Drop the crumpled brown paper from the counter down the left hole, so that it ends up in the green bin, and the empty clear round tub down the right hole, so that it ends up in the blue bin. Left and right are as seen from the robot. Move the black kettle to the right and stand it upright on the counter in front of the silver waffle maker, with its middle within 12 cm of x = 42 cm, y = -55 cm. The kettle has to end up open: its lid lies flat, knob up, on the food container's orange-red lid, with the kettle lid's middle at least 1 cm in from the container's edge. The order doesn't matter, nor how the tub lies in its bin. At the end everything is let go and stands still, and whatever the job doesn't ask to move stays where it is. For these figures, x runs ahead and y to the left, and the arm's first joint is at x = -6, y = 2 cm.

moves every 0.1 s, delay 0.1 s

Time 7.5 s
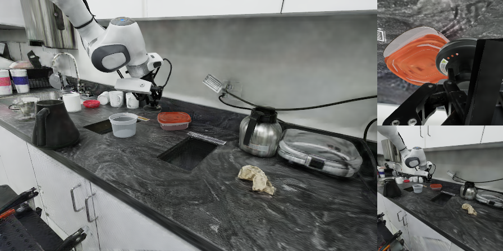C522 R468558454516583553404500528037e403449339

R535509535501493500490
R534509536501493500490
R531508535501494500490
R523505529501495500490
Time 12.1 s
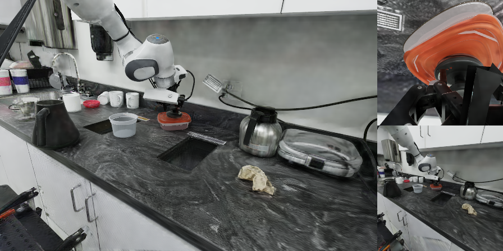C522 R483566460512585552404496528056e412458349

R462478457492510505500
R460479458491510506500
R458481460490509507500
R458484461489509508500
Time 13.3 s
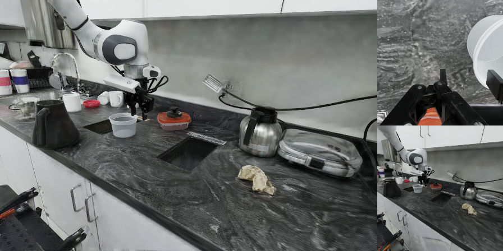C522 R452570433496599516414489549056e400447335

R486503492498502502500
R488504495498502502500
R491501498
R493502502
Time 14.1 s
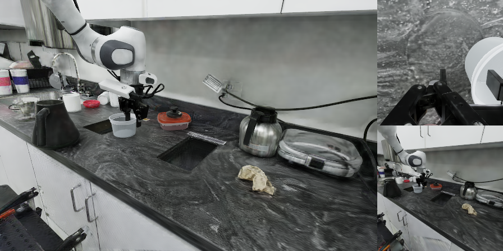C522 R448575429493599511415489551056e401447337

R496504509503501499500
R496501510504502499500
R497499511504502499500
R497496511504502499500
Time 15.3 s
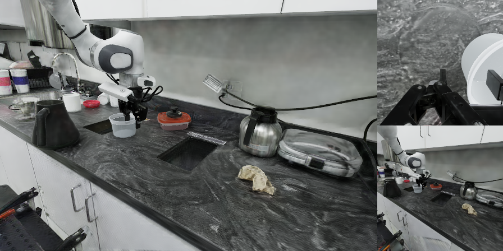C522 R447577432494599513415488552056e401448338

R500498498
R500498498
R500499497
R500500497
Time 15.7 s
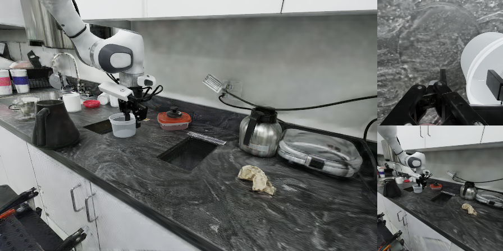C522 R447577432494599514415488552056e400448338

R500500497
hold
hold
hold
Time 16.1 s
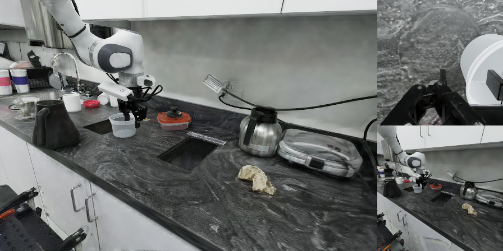C522 R447577432494599514415488551056e400448338

hold
hold
hold
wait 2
R500500502500500500460
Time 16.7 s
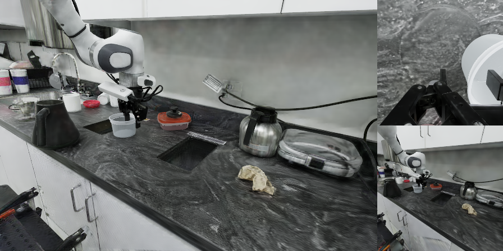C522 R447577431494599514415488551056e400448338

R500500503500500500460
R500500503500500500460
R500500503500500500460
R500500503500500500469
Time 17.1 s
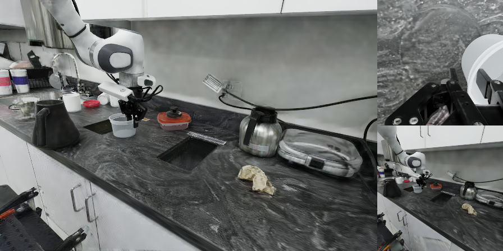C522 R447577431494599514415488551026e400448338

R500500503500500500480
R500500503500500500490
R500501502
R500501501
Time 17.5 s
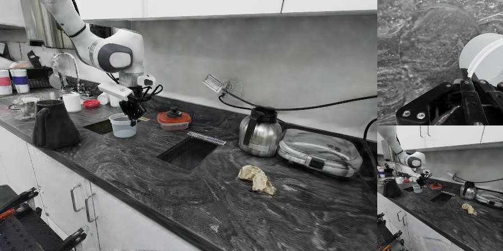C522 R447576432494599514415488551003e400448338

R501501501
R501501501
R501501501
R501501501
R501501501
R501501501
R501502501
R501502501
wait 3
R501493498
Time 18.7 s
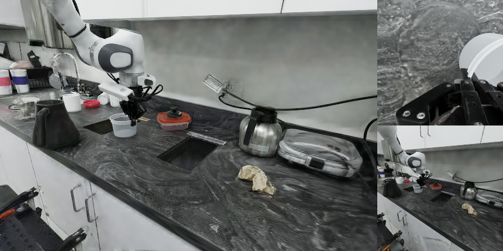C522 R447576432494599514415488551003e401448338

R502486498
R512479493500502500498
R520473487
R530472480500503499498
R535473475501503498498
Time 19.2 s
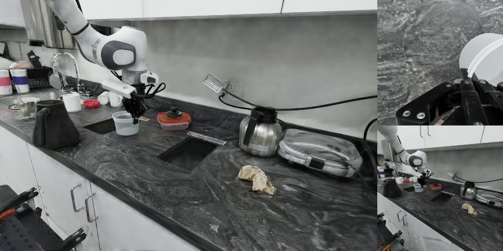C522 R452572432494599515417487554003e401448336

R537476472501502498498
R537480471501502498498
R536483470
R536485471500501498498
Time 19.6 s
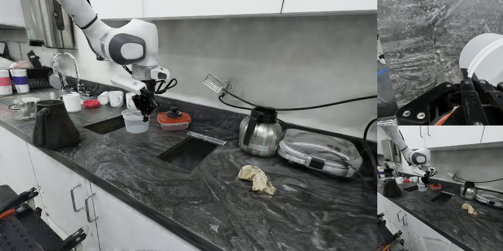C522 R465568425496598517419487557003e403447333

R535486472500501499498
R536487473500502499498
R536489474
R536491474501501499498
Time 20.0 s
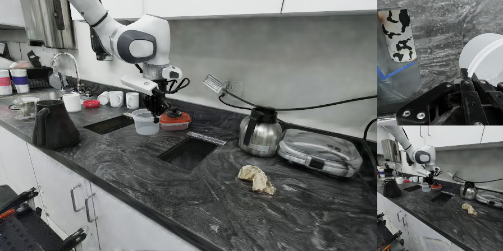C522 R476566418498598517421488560003e405446331

R536494476500501500498
R536497477500502500498
R537501479
R538504481500502501498
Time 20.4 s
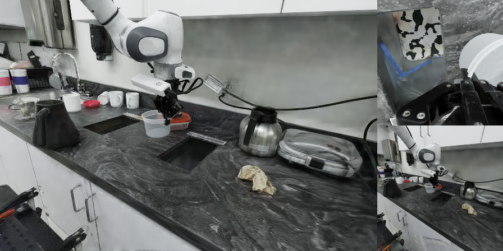C522 R488565410500598517422489562003e408447331

R539507482
R539509483499501502498
R540510483
R540511484498501502498
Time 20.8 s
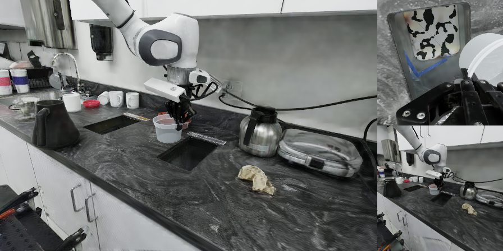C522 R499568404499599517424488564003e412449333

R540513484
R540514485498501502498
R536517487
R532519490499501502498
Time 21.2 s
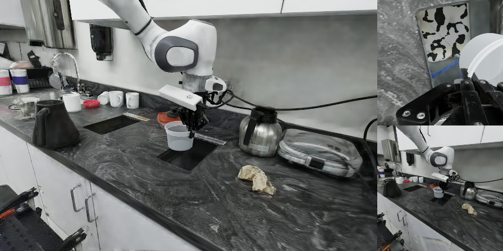C522 R510572398498599515425489565003e418453337

R521513495
R512515499
R505515502
R502514503
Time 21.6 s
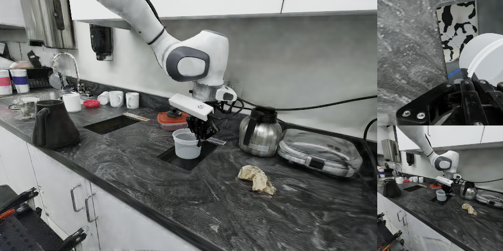C522 R515578396497599514426488566003e423457340

R502513502
R503508502
R504506503
R505505503
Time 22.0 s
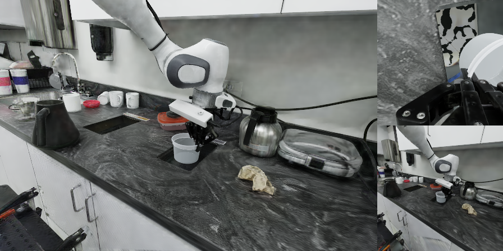C522 R514583396495599513426488566003e424459342

R505506503
R505507503
R505508502
R505505502
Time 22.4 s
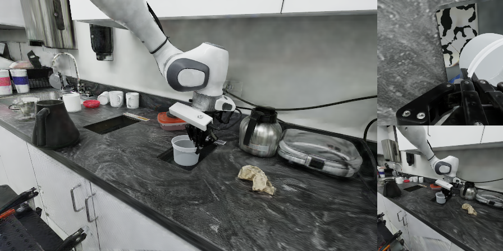C522 R514585396495599513426487566003e425460343

R505502502
R505499502
R505497503
R503497502
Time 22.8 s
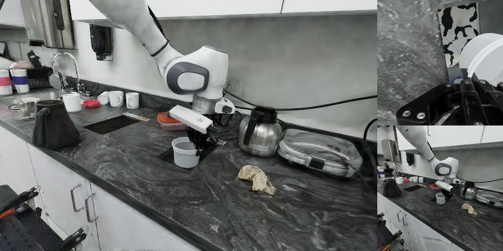C522 R515586396496599513426488566003e426460343

R502498501
hold
hold
hold
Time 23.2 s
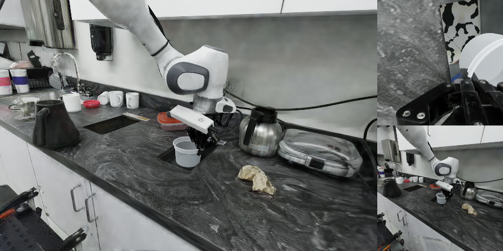C522 R516586397497599514425488566003e426460343

R498499500
R498499500
R498499500
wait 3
R499499499500500500540
R499499499500500500540
R499499499500500500540
R499499499500500500540
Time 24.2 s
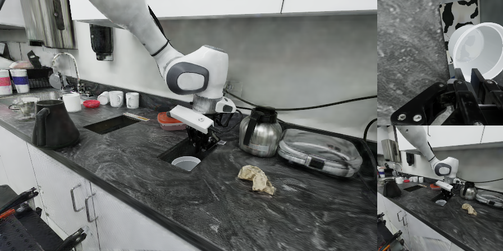C522 R516586397497599514425488566027e426460343

R502490495499497500540
R506481491499493500540
R514475482498487500540
R520471473497483500533
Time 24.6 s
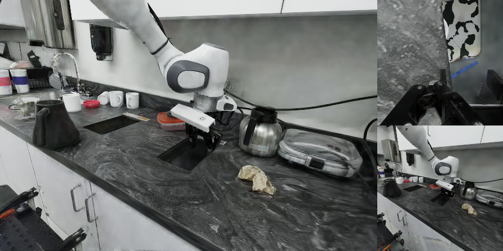C522 R517583396497599516422488562066e426459342

R526472466495480499523
R530475464494479499513
R531480463494478499500
R532484464493478500500
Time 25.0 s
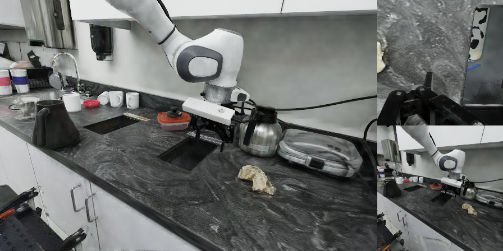C522 R525574387497599514412491546088e427458337

R533488463493478499500
R535492463493478499500
R537497463493478499500
R538502463492478499500
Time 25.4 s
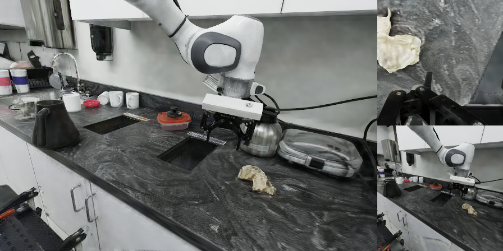C522 R534569377498599511404495527088e430459334

R539508464492478499500
R540512465492478499500
R539517466492478499500
R539521466492478499500
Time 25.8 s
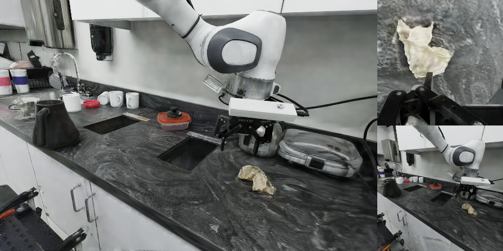C522 R543570366499600507400499506088e435462333

R537525469492479499500
R534528472493481499500
R526523481494486500500
R520526488495491500500
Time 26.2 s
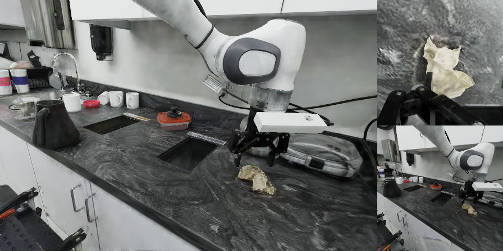C522 R551575357500600504401500488088e441466332

R515527494495494500500
R512527497496496499500
R511523498496497499500
R510521498496498499500
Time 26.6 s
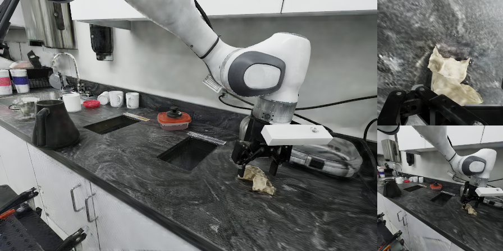C522 R552581356499600503401500485088e444469332

R509518497496498499500
R509517497497498499500
R509517497497498499500
R509517497497498499500
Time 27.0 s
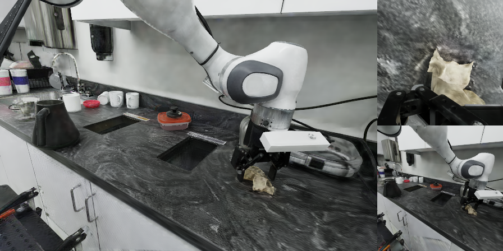C522 R553584356500600503401500484088e445471333

R508518497497499499500
R508516497497499500500
R507513497497499500500
R508510498497499500500
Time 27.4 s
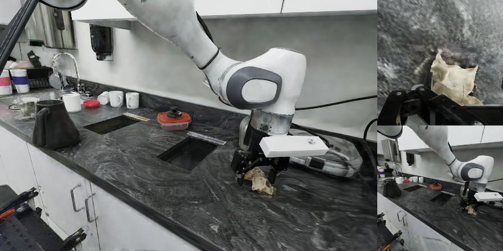C522 R553587356499600502401500484088e446472333

R508508498497499499500
R508507498497499499500
R508507498497499499500
R507507498
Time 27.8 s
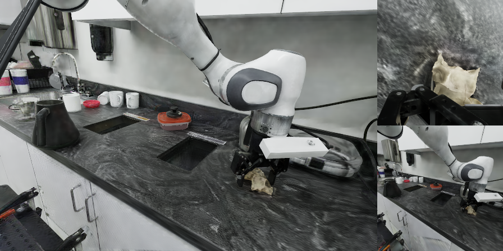C522 R553588356500600502401500484088e446473333

R506506499
R504504499
R502501500
hold
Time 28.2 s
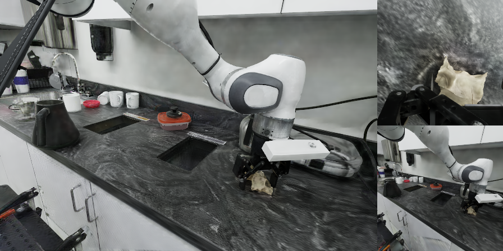C522 R555590356500600500402500482088e448474334

R499497500
R499498500
R498498500
R497499500
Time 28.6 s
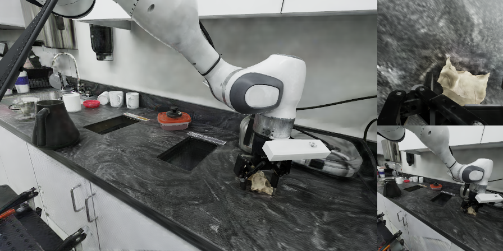C522 R555590356500600499401500483088e448475334

R497499500
R497499500
R498499499
R498499499
R498499499
R497499499
R498499502500500501460
R499499505500500501460
R500499508500500501460
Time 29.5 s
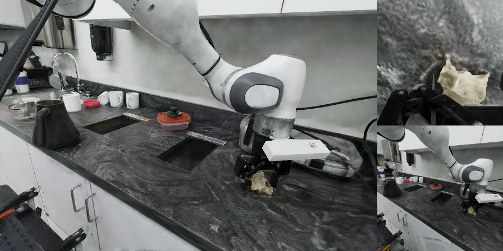C522 R555590356500600500401500483074e448475334

R501498510500500500460
R502498509500500500460
R501500506500500501460
R501500504500500501460
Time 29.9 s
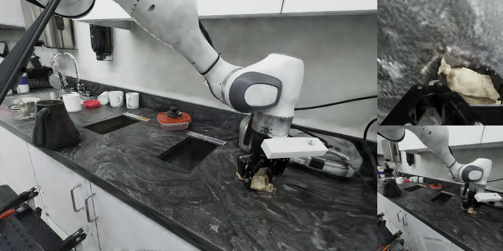C522 R555589358501600500401501483056e448475334

R501500502499500501460
R501500501
hold
hold
R501501501
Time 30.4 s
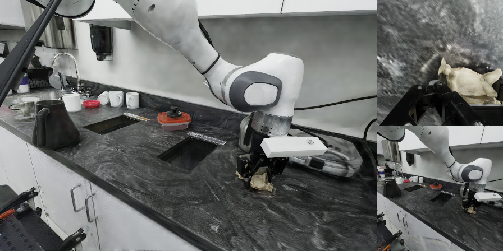C522 R555589359500600500401500483056e448475334

R502502501
R502503500
R502503500
R501502500
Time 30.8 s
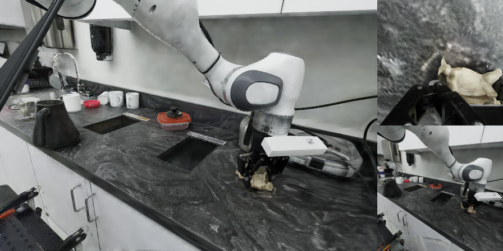C522 R555589359500600500401500483056e448475335

hold
hold
hold
hold
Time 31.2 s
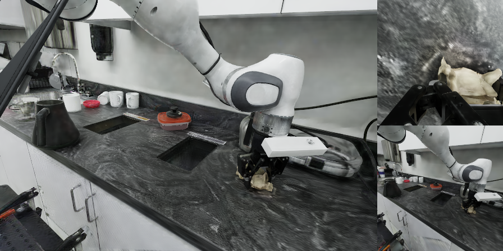C522 R556589359500600500401500483056e448476335

R499492499
R498483499
R488476497
R477470496
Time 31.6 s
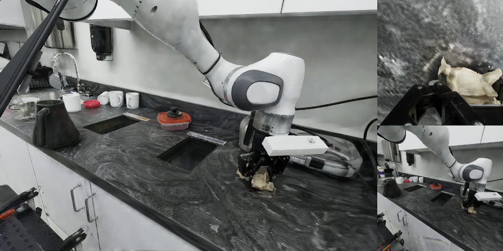C522 R556588359500600499401500483056e447475335

R462470495
R449472494
R441477494502499501490
R437481494
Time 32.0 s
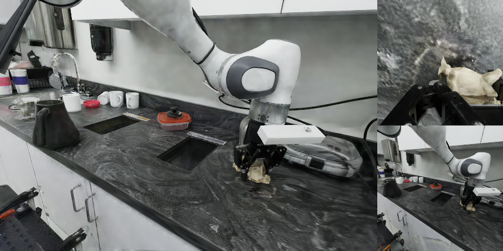C522 R548581358499600498401498483056e442468334

R437485495503499499490
R437487496502499498490
R437489498502499497490
R438490500502499497490
